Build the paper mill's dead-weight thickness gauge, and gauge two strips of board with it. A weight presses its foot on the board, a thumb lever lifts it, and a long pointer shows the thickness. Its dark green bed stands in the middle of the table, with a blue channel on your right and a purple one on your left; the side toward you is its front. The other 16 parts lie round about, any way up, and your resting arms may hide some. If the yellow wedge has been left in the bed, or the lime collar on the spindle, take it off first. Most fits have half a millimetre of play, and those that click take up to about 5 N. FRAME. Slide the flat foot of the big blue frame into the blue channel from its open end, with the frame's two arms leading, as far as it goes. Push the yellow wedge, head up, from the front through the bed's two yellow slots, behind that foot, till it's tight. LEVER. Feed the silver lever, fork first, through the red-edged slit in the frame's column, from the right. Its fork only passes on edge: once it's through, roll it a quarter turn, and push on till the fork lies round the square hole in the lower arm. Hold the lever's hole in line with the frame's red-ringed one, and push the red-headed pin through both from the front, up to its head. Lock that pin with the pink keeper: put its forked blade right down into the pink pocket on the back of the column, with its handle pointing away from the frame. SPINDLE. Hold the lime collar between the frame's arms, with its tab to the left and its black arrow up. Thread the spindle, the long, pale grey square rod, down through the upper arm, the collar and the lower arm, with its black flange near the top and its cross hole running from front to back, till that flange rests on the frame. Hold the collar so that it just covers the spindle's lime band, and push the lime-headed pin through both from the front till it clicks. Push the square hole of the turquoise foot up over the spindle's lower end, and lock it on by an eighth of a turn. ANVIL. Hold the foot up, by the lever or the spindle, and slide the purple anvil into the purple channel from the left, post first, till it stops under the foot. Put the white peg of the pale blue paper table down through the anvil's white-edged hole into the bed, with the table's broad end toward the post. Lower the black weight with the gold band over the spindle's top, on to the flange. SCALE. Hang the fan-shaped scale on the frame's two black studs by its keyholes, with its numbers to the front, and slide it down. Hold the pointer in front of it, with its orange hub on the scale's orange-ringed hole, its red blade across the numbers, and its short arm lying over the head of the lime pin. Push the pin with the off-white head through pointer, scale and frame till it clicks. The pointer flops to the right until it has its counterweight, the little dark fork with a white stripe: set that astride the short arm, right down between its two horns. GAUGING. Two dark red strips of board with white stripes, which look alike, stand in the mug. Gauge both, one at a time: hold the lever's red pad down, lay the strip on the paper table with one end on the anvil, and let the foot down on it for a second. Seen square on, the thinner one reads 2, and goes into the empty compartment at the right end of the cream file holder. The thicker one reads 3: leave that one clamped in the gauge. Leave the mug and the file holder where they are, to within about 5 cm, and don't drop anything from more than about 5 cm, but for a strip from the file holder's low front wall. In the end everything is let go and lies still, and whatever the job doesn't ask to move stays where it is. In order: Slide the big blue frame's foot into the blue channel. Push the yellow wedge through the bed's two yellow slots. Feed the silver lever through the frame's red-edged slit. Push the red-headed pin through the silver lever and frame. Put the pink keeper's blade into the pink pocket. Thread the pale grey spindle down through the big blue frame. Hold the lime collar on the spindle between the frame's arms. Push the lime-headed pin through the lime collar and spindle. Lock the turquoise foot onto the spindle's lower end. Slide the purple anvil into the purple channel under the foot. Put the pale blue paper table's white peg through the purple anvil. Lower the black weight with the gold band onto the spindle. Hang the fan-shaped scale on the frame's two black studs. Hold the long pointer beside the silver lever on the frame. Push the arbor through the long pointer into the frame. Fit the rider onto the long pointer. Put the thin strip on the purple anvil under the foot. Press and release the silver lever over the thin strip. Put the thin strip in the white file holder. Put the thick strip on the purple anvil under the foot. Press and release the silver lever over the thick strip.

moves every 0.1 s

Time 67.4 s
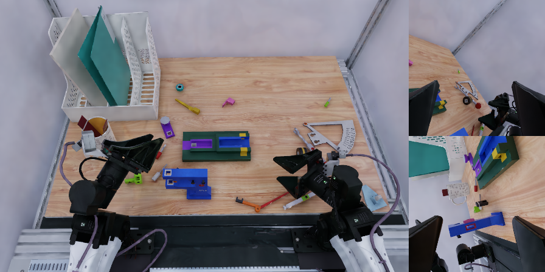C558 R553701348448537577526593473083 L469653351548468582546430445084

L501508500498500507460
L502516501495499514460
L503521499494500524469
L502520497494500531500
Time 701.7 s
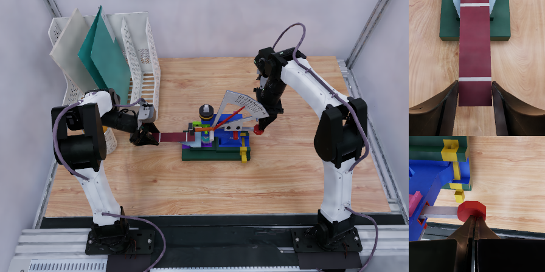C558 R547701384491600499600509497000 L463715383587549503502503400035

R500519498496499497500 L482487491492499506490
R500519498496499497500 L486485485489498509490
R500516498496499497500 L488481482485494515490
R500514498497499498500 L486474483483489520490
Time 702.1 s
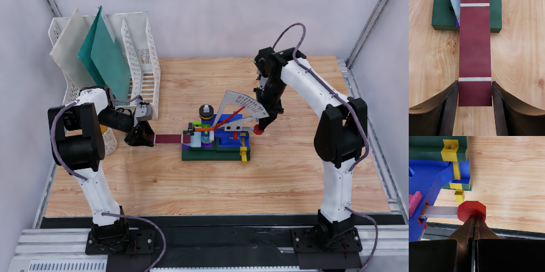C558 R547701384491600499600509497000 L459713380584555500504493400035

R500511498497499498500 L485464489483483525490
R500508499497499498500 L484459494483478529490
R500506499498499498500 L485460499484473529490
R500504499 L484464501485469529490
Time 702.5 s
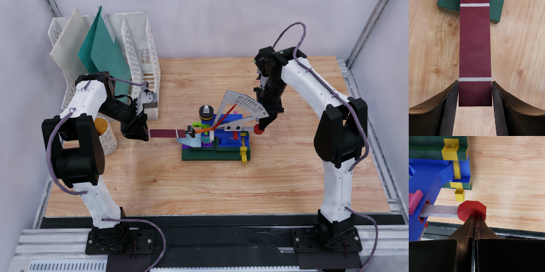C558 R547701384491600499600509497000 L456703380568573505524485404035

R500503500499499499500 L483468506488464527490
R500500500 L482469510492462525490
R500498501 L483469516496459522490
R500495501 L483468522501457520490
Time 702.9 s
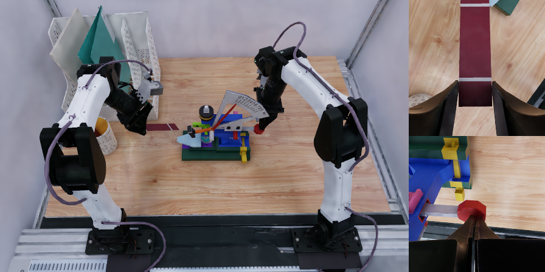C558 R547700384491600499600509497000 L453696381548587514555483418035

R499492502501499500500 L483468529506455517490
R499491503 L484468533510454515490
R499495503 L484468538514452512490
R499497502 L484467543517452509490
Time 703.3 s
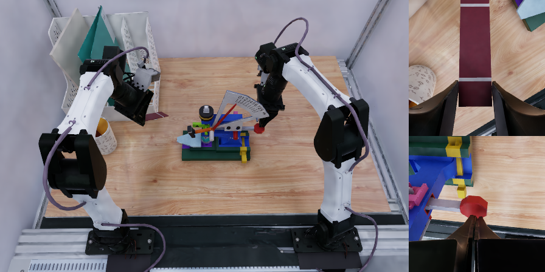C558 R546697384490600500600510497000 L450692388527592529583493444035

L485467547521452505490
R500503500 L485466551524452502490
R500503501 L487468551525456500490
R500503501 L489469551526459498490
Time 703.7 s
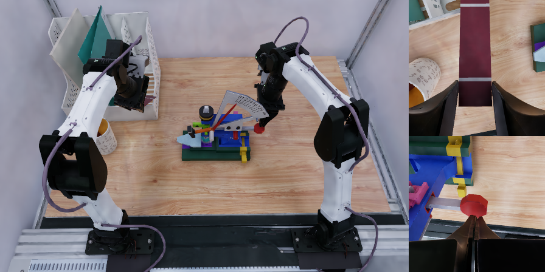C558 R546697384491600500600509497000 L447688398509588547598501480035

R500503502 L490477549523468497490
R500503502 L491484548521474497490
L492497543516483499490
L493509539511489500490
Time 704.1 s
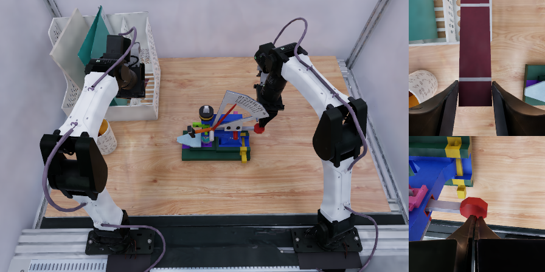C558 R546698385491600499600509497000 L446685409501580560600500499035

L493521537507493502490
L493525535506495502490
L493524535506495502490
L493521535507495502490
